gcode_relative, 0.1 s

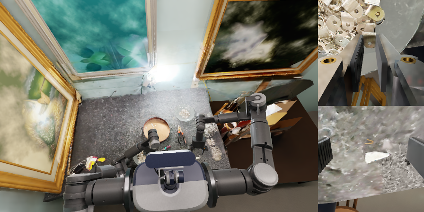R 279 -262 28, -19 -7 -98, -17 -98 10, 72. L 256 113 39, -20 15 -97, -43 -90 -5, 13. Camera -100 41 1290, 55 -3 -84, -7 -100 -1

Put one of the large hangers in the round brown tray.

T1 G91 G1 X-0.5 Y-0.1 Z3.0 A0.0 B0.0 C0.0 S74.4
T2 G91 G1 X-0.8 Y0.3 Z5.3 A0.0 B0.0 C0.0 S9.8
